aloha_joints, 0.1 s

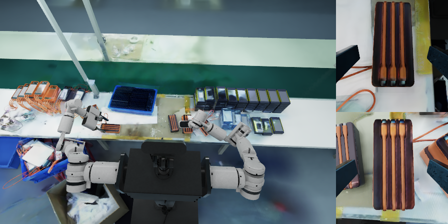R joints -42 82 32 -98 21 99 58, 474 -153 98, 51 3 -86, 5 -100 -1, 94. L joints -119 -55 105 -75 -68 96 83, 442 487 64, -1 -50 -87, -100 1 1, 94. Camera -181 -25 1349, 51 2 -86, 4 -100 0
[-2.070, -0.953, 1.826, -1.316, -1.193, 1.682, 1.449, 1.00, -0.730, 1.434, 0.552, -1.710, 0.360, 1.722, 1.013, 1.00]

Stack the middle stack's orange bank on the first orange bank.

[-2.070, -0.953, 1.826, -1.316, -1.193, 1.682, 1.449, 1.00, -0.745, 1.435, 0.541, -1.694, 0.344, 1.698, 1.013, 1.00]
